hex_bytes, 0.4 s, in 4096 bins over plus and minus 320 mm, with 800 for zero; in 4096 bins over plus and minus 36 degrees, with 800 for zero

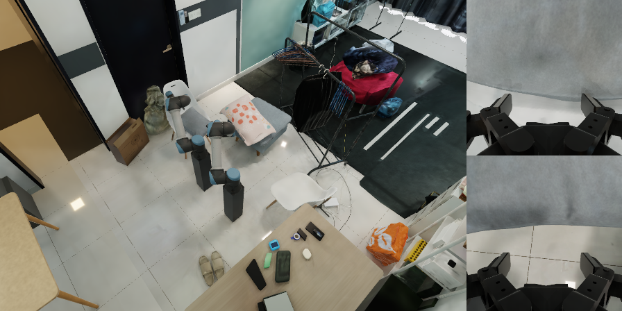R -249 2239 1967, -31 91 29, 68 0 73, 85. L -611 2221 2294, 34 94 -4, -61 19 -77, 85. Camera 2728, 0 80 60, 100 0 0

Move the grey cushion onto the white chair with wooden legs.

8128048178077EC8020047ED7FD7FF845840811015
